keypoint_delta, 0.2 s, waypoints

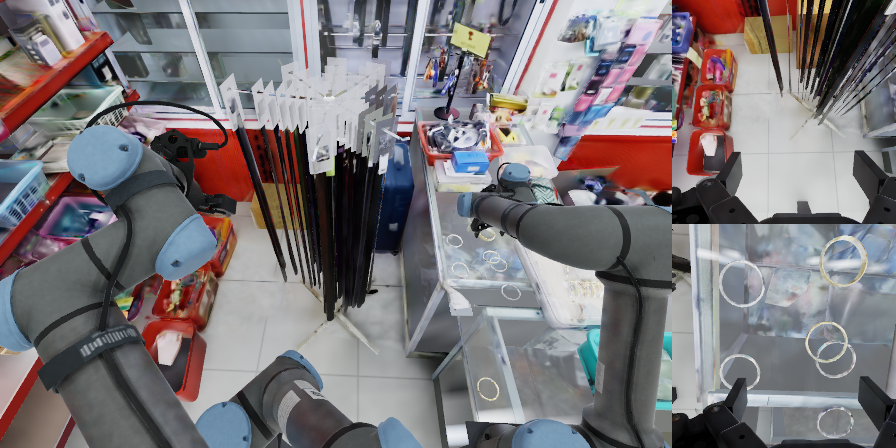R 557 992 740, 6 100 -2, 100 -6 3, 88. L -274 510 450, -1 87 50, 100 4 -5, 87. Camera 1142, -1 78 63, 100 1 0

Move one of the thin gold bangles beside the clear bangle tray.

R517571504498498489498501490
